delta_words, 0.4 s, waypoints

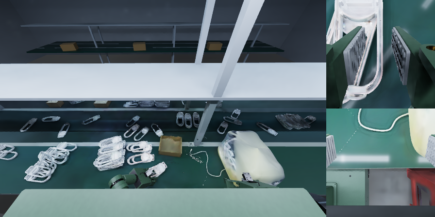R 370 686 169, 0 91 42, 100 0 0, 85. L -60 826 231, 40 87 30, 60 0 -80, 28. Base. Camera 888, 0 68 73, 100 1 0

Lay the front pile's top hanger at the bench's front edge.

R right 0 tipaway 0 L right 7 down 22 away 3 tipright 1 open 2 B500500500
